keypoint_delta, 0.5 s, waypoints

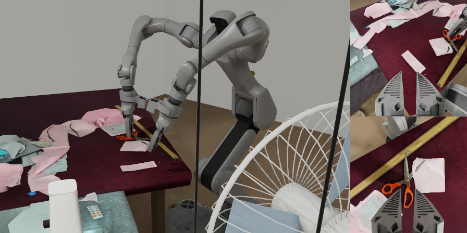R -243 787 1903, 0 100 0, -17 0 -99, 41. L -98 698 1534, -39 91 15, 35 0 94, 46. Base. Camera 828, 0 34 94, 100 0 0

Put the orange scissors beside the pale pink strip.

R501505500502500504500500495 L500500500502500504499500496
